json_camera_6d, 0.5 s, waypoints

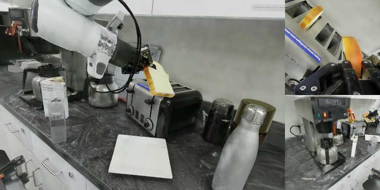R 30 -93 542, 72 20 66, 68 -42 -61, 14. Camera 382, 10 -93 -35
{"arm": {"position": [0.030, -0.093, 0.542], "rotation": [-0.155, -0.885, 0.438, 0.676, -0.419, -0.606], "gripper": 0.014}}

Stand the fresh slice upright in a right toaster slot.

{"arm": {"position": [0.123, -0.136, 0.590], "rotation": [0.179, -0.976, -0.124, 0.621, 0.209, -0.756], "gripper": 0.000}}
